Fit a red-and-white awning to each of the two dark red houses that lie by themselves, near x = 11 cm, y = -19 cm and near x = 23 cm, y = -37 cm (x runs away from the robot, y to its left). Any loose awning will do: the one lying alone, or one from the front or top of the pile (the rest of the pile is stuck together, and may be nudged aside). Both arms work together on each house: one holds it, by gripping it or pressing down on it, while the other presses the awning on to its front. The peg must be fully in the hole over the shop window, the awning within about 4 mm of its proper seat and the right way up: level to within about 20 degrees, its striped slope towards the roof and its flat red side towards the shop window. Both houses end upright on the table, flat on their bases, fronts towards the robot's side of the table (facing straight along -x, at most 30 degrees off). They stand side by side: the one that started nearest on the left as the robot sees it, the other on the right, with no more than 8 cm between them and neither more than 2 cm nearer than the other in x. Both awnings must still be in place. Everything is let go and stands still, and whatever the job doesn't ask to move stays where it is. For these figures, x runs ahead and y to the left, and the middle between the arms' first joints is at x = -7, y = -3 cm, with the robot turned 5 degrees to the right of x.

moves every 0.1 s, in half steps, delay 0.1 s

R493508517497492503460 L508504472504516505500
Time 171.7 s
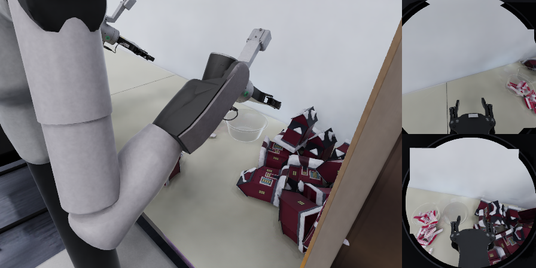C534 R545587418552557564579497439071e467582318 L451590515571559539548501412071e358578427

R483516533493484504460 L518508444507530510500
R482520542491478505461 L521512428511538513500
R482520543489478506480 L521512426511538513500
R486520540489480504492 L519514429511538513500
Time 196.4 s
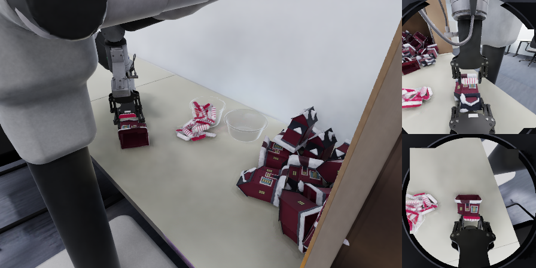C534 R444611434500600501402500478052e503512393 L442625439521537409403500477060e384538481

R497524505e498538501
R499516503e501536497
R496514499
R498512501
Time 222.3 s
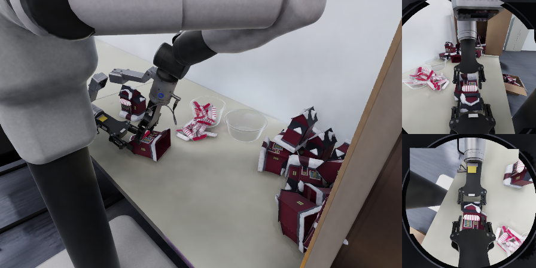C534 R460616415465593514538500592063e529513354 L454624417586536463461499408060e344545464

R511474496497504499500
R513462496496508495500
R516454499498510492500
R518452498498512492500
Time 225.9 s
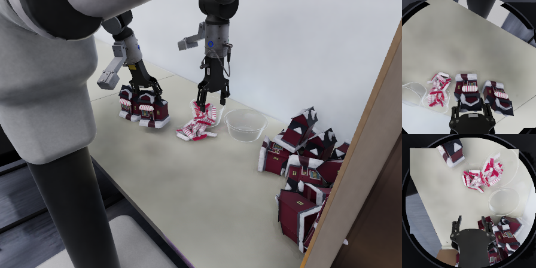C534 R510592418501600498581500559063e526487351 L459605454519595524408509538060e379527484

L503514510521514506490
L502512506511508503490
L498514501e521478502
L501514502e520470502
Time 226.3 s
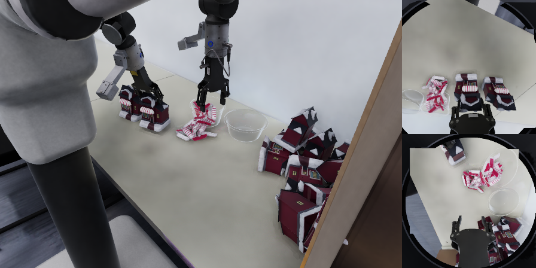C534 R510592418501600498581500559063e526487351 L459608454518594530410503544060e388522485

L500512506
Re495488504 L499512504
Re495488504 L500508500e511484501
L499504498e511484501
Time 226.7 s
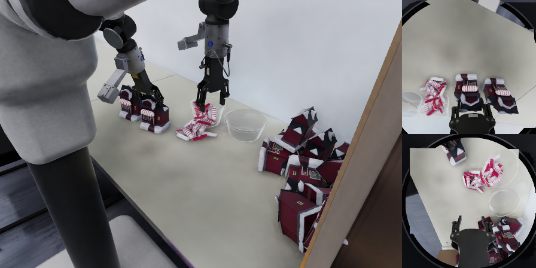C534 R510592418501600498581500559063e525486351 L459610455518593531410503544060e390519485

hold
hold
hold
hold
hold
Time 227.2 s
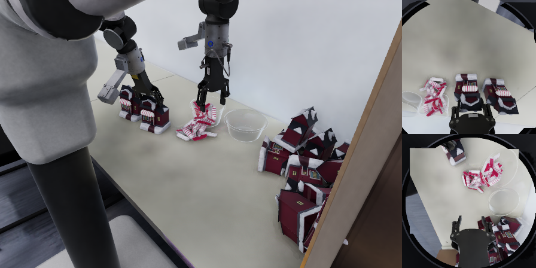C534 R510592418501600498581500559063e525485351 L459610455518593531410503544060e391517485

hold
L500500500500500500514
L500500500500500500511
L500488500494500502509
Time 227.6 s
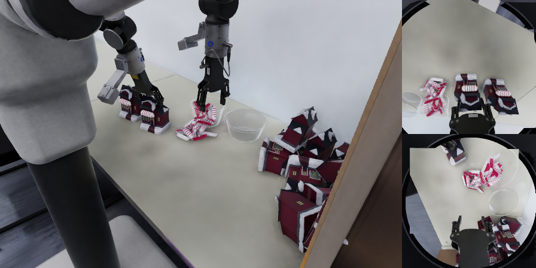C534 R510592418501600498581500559063e525485351 L459610455518593531410503544069e391516485

L499478498487500506500e499452503
L506450505485500507500e492434502
L506432513487502506500
L522430503492516502500
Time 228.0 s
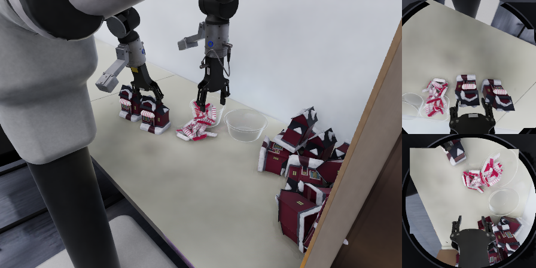C534 R510592418501600498581500559063e525485351 L458603453512597520411502545070e390508485

L534436495499530498500e506442494
L525462494501522497500e513454494
L510484505504506499500
hold
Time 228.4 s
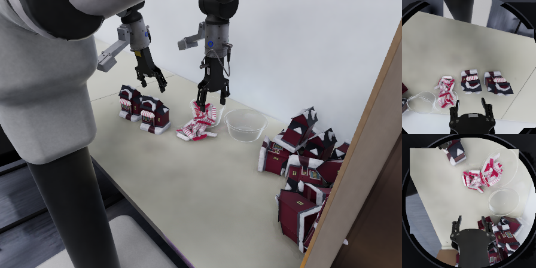C534 R510592418501600498581500559063e525485351 L463595453515597518417503556070e390501485

hold
hold
hold
hold
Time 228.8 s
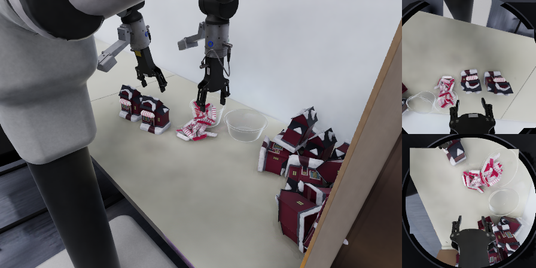C534 R510592418501600498581500559063e525485351 L463595453515597518417503556070e390501485

hold
hold
hold
hold
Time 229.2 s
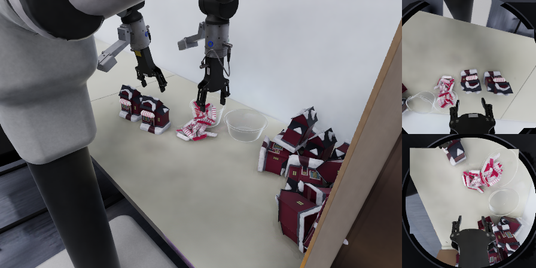C534 R510592418501600498581500559063e525485351 L463595453515597518417503556070e390501485

hold
hold
hold
hold
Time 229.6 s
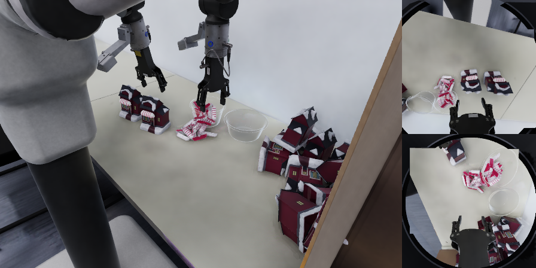C534 R510592418501600498581500559063e525485351 L463595453515597518417503556070e390501485

done
